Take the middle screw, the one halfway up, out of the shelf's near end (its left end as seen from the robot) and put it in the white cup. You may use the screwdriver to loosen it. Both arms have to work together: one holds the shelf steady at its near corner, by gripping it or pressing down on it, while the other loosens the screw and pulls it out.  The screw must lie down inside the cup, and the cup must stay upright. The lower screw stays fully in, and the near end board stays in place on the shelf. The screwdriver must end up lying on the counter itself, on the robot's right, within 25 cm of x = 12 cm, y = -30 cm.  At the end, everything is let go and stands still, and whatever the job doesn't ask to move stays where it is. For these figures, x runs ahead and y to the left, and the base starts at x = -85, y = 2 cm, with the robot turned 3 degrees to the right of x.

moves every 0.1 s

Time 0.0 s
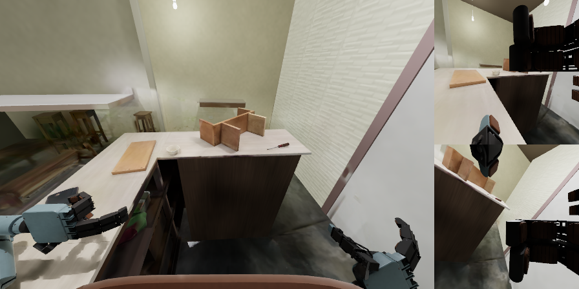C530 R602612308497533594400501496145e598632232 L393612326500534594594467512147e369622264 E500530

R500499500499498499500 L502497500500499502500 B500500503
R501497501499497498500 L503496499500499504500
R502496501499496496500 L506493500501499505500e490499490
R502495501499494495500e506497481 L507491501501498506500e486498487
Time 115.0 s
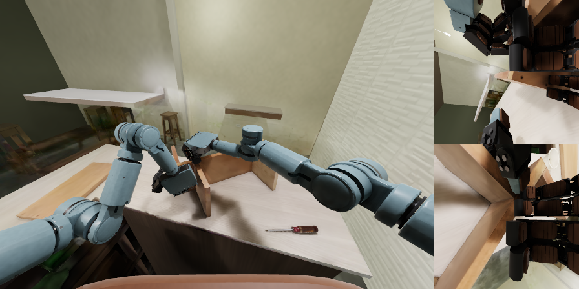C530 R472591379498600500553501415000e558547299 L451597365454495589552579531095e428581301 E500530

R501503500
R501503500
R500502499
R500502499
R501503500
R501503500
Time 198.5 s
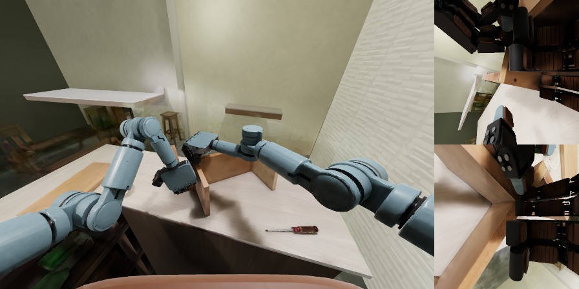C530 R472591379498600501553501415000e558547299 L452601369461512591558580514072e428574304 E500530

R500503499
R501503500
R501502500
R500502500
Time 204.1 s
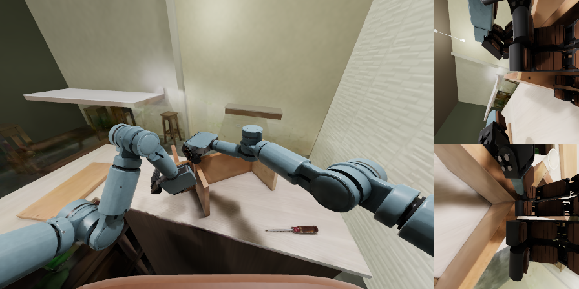C530 R472591379498600500554501416000e558547299 L450592363453482587548577542114e429584300 E500530

R501502500
R501503499
R501502499 L500500501
R501502500 L500500502
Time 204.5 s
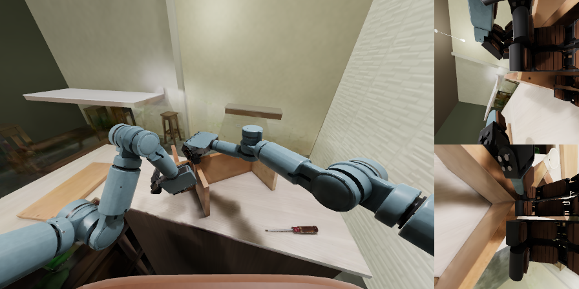C530 R472591379498600501553501415000e558547299 L450592364453482587548577542114e429584300 E500530

R500503500 L499500502
R500503499
R501502499 L499500501
R501502500 L499500502
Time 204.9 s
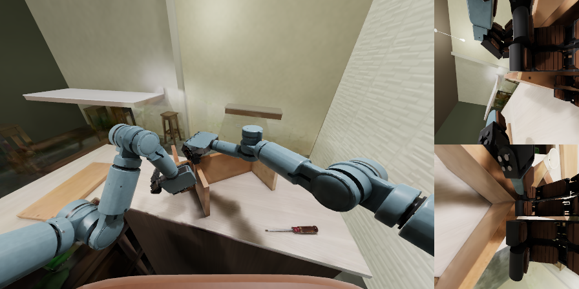C530 R472591379498600500553501415000e558547299 L450592364453482586548577542114e428584300 E500530

R501502500 L499500503
R500503499
R500503500
R501502500
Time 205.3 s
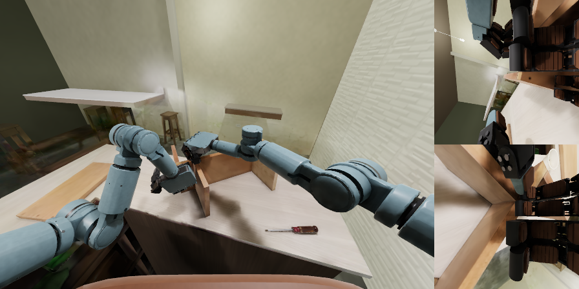C530 R472591379498600500554501416000e558547299 L450592365453483587549577542114e428584300 E500530

R501502499
R501502500
R501503500
R501503500
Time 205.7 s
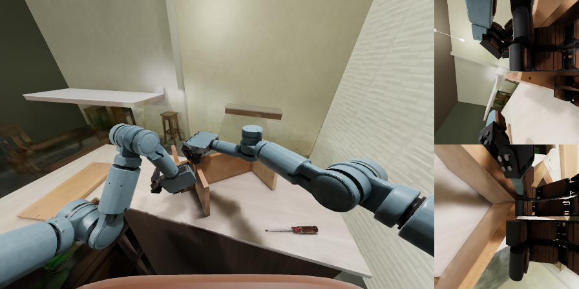C530 R472591379498600501554501416000e558547299 L450592365453483587549577542114e428584300 E500530

R500502499
R500502499
R501503499 L500501500
R501503500 L500502500
hold
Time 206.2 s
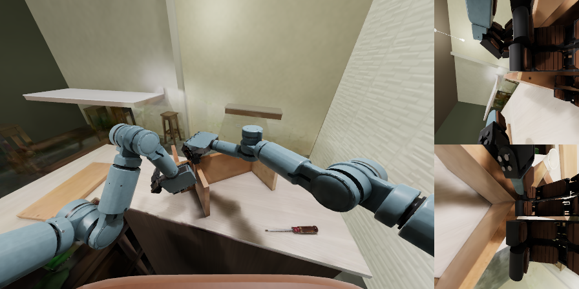C530 R472591379498600500553501415000e558547299 L450592365453483587549577542114e428584300 E500530

R500502500 L501502501
R500502499 L501502501
R501502499
R501502499 L501501501499501500500
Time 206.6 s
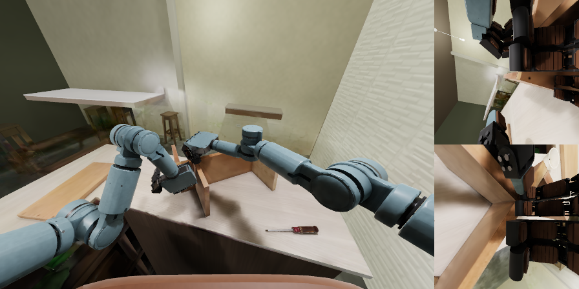C530 R472591380499600501553502415000e558547299 L450593365453483587549577541113e428584300 E500530

R501503499 L502500501
R500503500 L501500501500501500500
R500502500 L501500501
R501503500 L502499501501502500500
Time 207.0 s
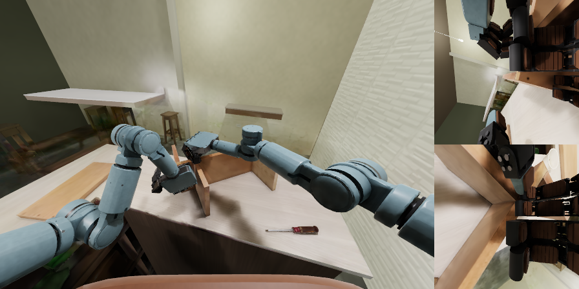C530 R472591380498600500553501415000e558547299 L451593365455483588549577540112e428584300 E500530

R501503499 L501500500
R501502499
R501502500
R500503500
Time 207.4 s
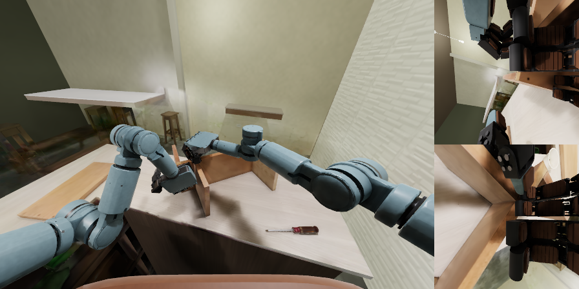C530 R473591380498600500553501415000e558547299 L451593365455483588550577540113e428584300 E500530

R500503499
R501502499
R501502499
R500502500
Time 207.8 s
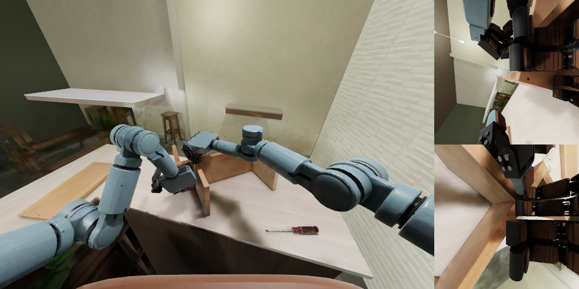C530 R473591380498600501553501415000e558546299 L451593365456483588550577540113e428584300 E500530

R500502500
R501503499
R501503499
R501502500
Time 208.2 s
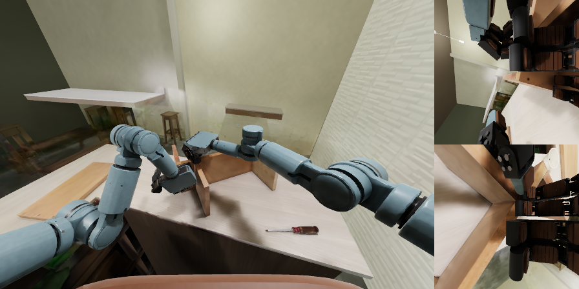C530 R473591380498600501553501415000e558547299 L451593365456483588550577540113e428584300 E500530

R500502500
R500502499
R501503500
R501503500
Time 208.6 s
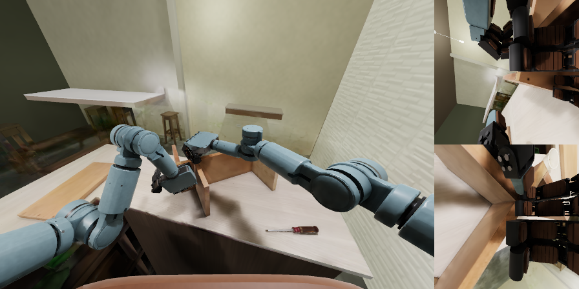C530 R472591380498600500553501415000e558547299 L451593365456483588550577540113e428584300 E500530

R501502499
R501502499
R500502500
R500503500
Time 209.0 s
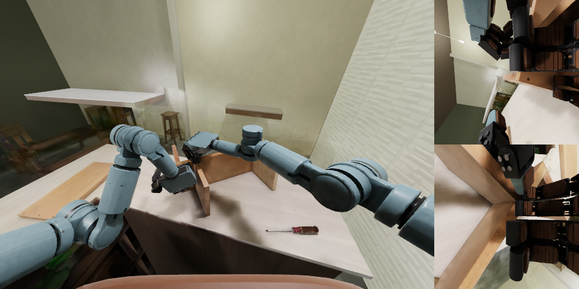C530 R473591380498600500553501415000e558547299 L451593365456483588550577540113e428584300 E500530

R501503500
R501502499
R501502499
R500502500
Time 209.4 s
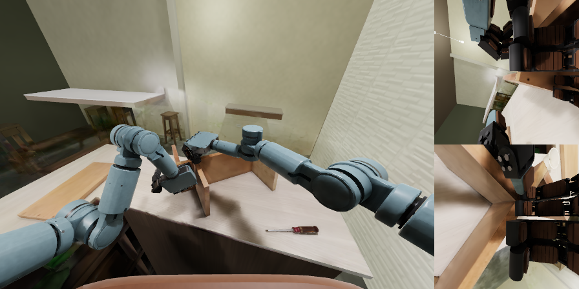C530 R473591380498600501553501415000e558547299 L451593365456483588550577540113e428584300 E500530

R500503500
R501503499
R501502499
R501502500
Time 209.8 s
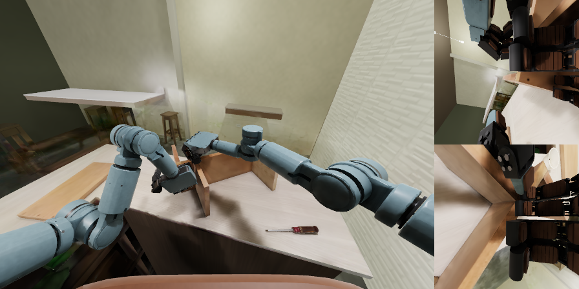C530 R472591380498600501553501415000e558547299 L451593365456483588550577540113e428584300 E500530

R501503500
R500503499
R500502499
R501502500
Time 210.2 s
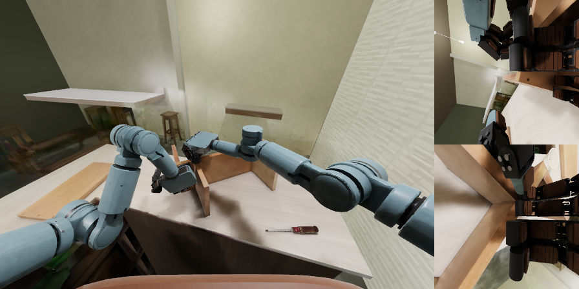C530 R472591380498600501553501415000e558547299 L451593365456483588550577540113e428584300 E500530

R501503500 L501500501
R500502499
R501502499 L501499501
R501503500
